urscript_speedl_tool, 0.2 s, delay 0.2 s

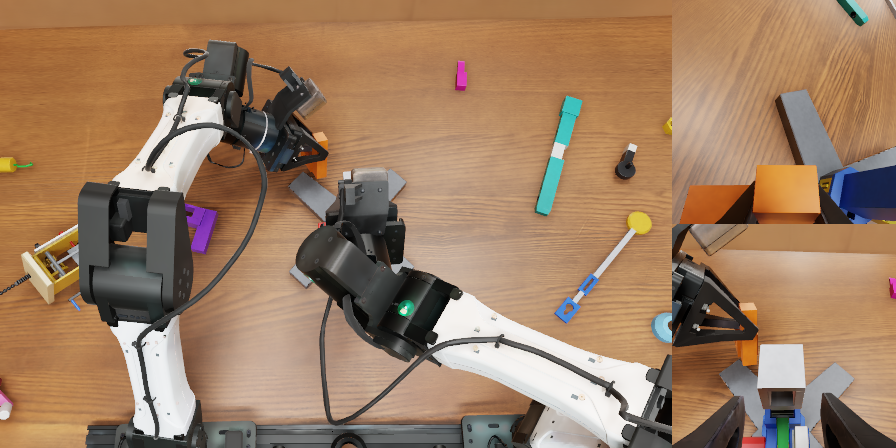R 30 708 286, -8 50 86, 100 1 9, 40. L -27 793 408, 78 62 5, 37 -40 -84, 23. Camera 913, 0 94 34, 100 0 0

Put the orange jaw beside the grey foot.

speedl(in_tool([0.000, 0.000, 0.000, 0.00, 0.00, 0.00]), a=5) # right
rq_move(148) # right
speedl(in_tool([-0.004, -0.048, 0.051, -0.05, 0.14, 0.69]), a=5) # left
rq_move(255) # left
